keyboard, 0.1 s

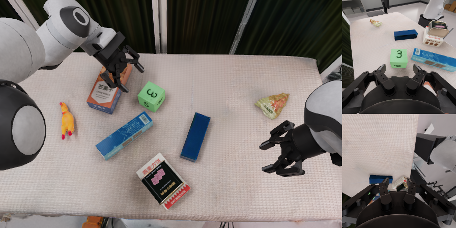R 255 648 154, -48 87 -12, -9 -18 -98, 54. L -122 742 442, 61 70 -37, -52 0 -86, 85. Camera 837, 0 92 39, 100 0 0

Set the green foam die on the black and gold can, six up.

R> x1
